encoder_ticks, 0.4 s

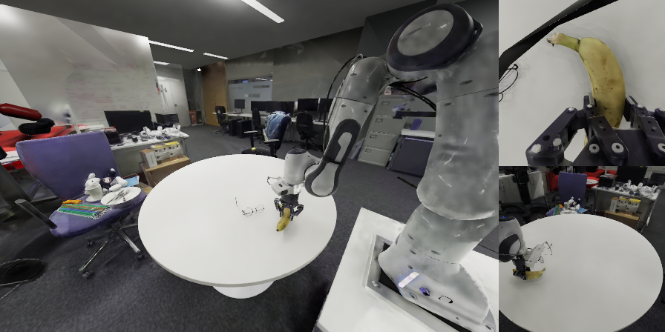R joints -25 19 23 -151 -31 169 -84, 407 41 36, 0 2 -100, -94 -35 -1, 38. Camera 168 542 571, 63 -64 -44, -72 -70 0
1767,2262,2311,324,1701,3966,1089,38

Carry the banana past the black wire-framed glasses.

1755,2239,2327,313,1713,3945,1076,37
